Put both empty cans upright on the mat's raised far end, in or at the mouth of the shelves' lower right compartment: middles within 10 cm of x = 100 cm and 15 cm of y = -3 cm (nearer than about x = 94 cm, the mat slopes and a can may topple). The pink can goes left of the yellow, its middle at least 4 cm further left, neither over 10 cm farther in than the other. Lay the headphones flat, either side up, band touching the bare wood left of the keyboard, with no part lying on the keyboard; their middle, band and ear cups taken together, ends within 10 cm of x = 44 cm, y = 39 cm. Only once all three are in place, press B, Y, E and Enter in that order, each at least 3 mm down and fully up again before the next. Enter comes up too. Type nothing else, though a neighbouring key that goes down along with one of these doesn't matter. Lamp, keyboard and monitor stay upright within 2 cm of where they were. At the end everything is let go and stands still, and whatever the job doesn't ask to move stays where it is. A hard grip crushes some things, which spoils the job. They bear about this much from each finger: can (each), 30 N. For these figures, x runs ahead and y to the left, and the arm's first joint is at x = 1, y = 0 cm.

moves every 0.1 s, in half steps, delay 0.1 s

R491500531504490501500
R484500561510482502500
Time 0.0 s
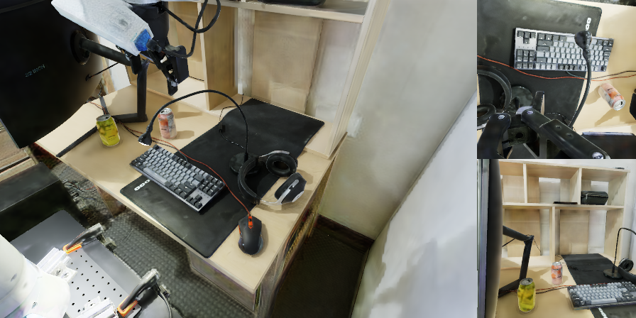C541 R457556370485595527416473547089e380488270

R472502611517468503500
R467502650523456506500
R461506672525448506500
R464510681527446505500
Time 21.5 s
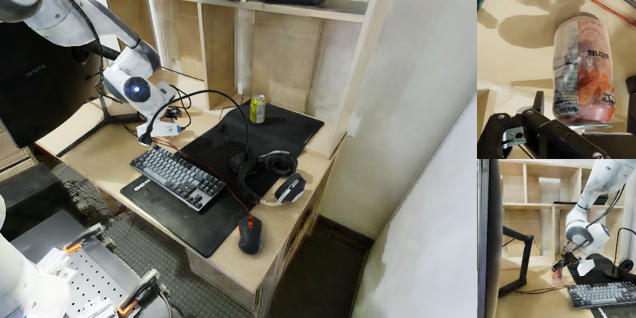C541 R425637472493570571400500491089e399511358

R501504513
R501500507
R501498504
R500500503500502500478
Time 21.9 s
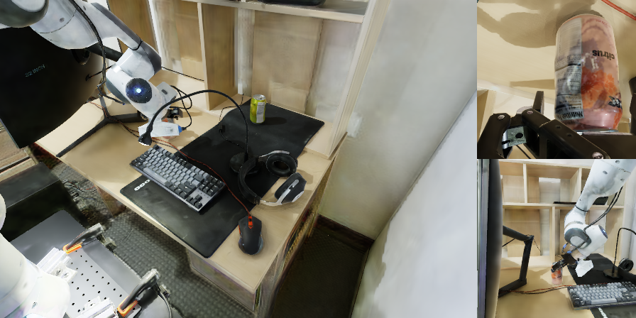C541 R425638474494569572400500491089e399513360

R499500501497502500478
R497502500497502500481
R497502500499502501491
hold
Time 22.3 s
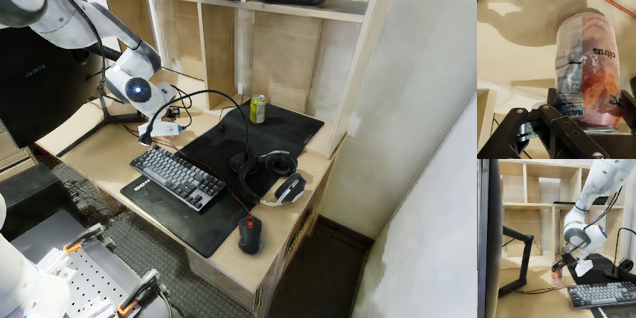C541 R425638474494570572400500492067e398513360

hold
hold
hold
hold
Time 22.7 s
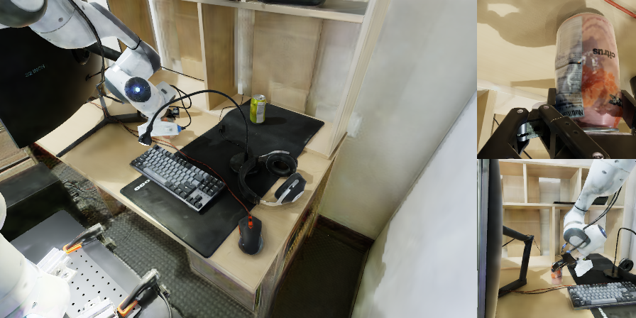C541 R425638474494570572400500493066e398513360

hold
hold
R501472499
R500444497
R500424497
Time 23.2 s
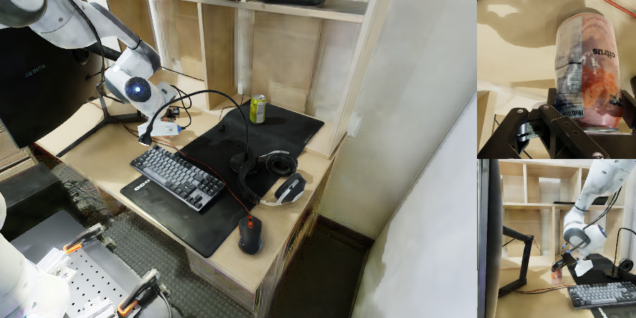C541 R425637474494570571400499493066e398512359

R496406496
R490412493
R486426486
R485452479
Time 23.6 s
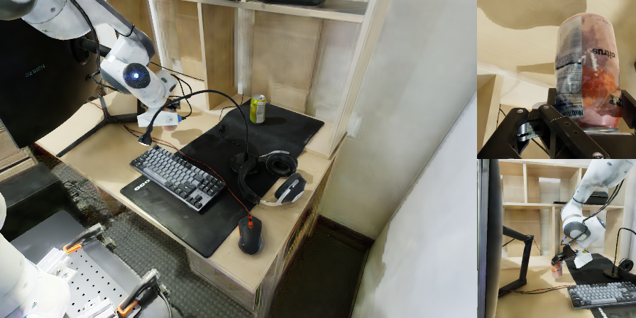C541 R426627476496570572400500494066e398509357

R488472476
R488482476
R489486477
R489486480
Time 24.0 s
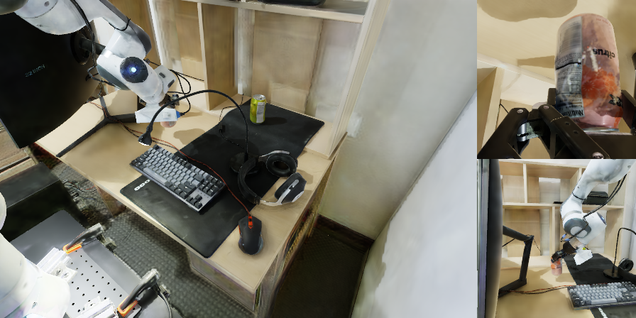C541 R426625476496570572400500494066e397508355

R489484483
R492482486
R494484489
R499490493
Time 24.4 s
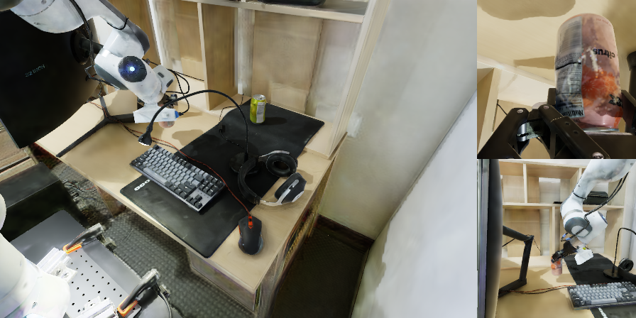C541 R425624474495570571400500493066e397506354

R501498496
hold
R500506503
R499506504
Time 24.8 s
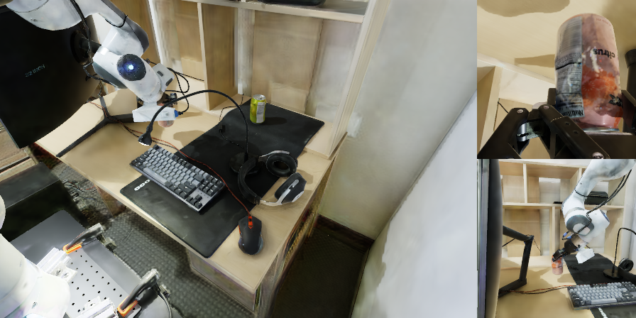C541 R425622473494570571400499493066e398505352

R499504507
R500504506
R500504506
R501504507
R501504507
R501504507
R528502526501502499500
R555498544501504499500
R595494572500510500500
R626492595500514500500
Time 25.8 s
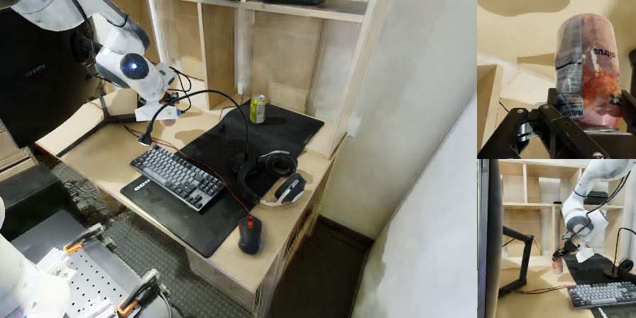C541 R430622476495570571400500493066e400507354

R646494609501518501500
R653498616501520501500
R656502616501522501500
R653504616501524501500
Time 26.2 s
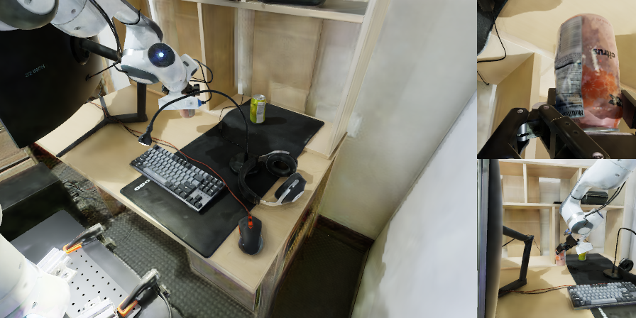C541 R452619490501571571400500501066e405517361

R647504610503526500500
R642504605503526500500
R632506592504528499500
R625506582504530499500
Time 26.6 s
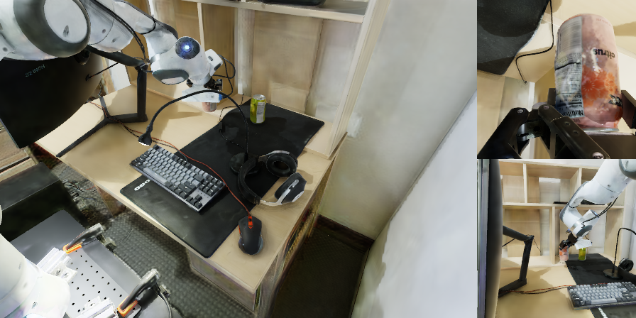C541 R471619500509571570401500512066e409529368

R610508563504534499500
R598510549504536499500
R580512531504536499500
R565512518504536499500
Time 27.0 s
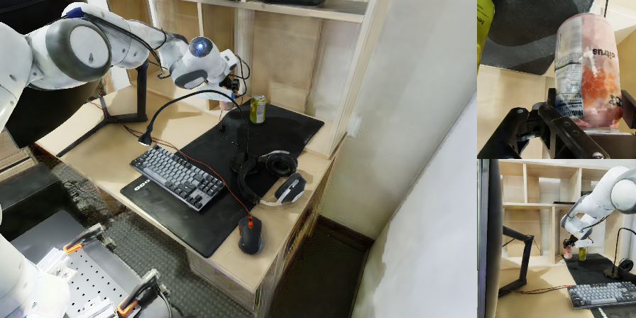C541 R490621505521571567405500530066e412544373

R554512509503534497500
R549508505504534496500
R545510509506530494500
R539516512506524494500
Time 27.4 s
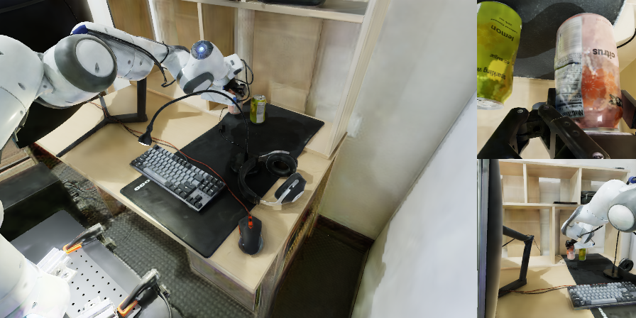C541 R498625504531572562411499546066e413553375

R532522519506518494500
R525528523506512494500
R518524527506506494500
R512520527504502496500
